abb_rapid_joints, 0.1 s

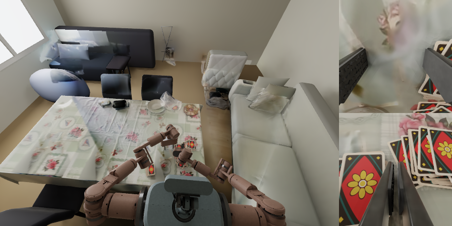R joints -49 106 28 -69 -14 86 63, 538 -38 18, 70 -10 -70, -6 -99 8, 4. L joints -144 -111 148 -40 -34 89 -69, 527 96 13, 0 0 -100, 29 -96 0, 69. Camera -82 57 1199, 66 4 -75, 8 -100 1
T_ROB_R: MoveAbsJ [-49.2,105.6,28.3,-69.2,-13.6,86.4,63.4], vmax, fine, tool0;
T_ROB_R: g_MoveTo 3.5;
T_ROB_L: MoveAbsJ [-143.6,-111.3,147.8,-40.5,-34.4,88.9,-68.8], vmax, fine, tool0;
T_ROB_L: g_MoveTo 69.3;

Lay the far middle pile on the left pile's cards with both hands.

T_ROB_R: MoveAbsJ [-48.9,105.2,28.4,-70.9,-12.7,86.8,62.6], vmax, fine, tool0;
T_ROB_R: g_MoveTo 4.3;
T_ROB_L: MoveAbsJ [-144.1,-111.7,147.6,-40.8,-34.6,89.5,-69.0], vmax, fine, tool0;
T_ROB_L: g_MoveTo 71.5;
